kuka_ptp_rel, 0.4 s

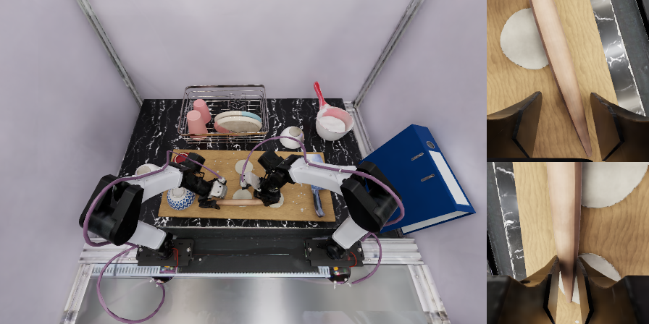R joints 43 96 54 -37 -26 -42, 178 -65 39, -16 45 -88, 98 0 -18, 20. L joints -23 86 38 -32 51 79, 180 111 44, -20 -75 -63, -96 28 -3, 56. Camera -121 11 854, 51 1 -86, 0 -100 -1

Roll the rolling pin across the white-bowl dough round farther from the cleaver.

R: GRIP(7.9)
L: PTP_REL {A1 -0.02, A2 -0.31, A3 -0.17, A4 0.17, A5 0.14, A6 -0.27}
L: GRIP(55.4)
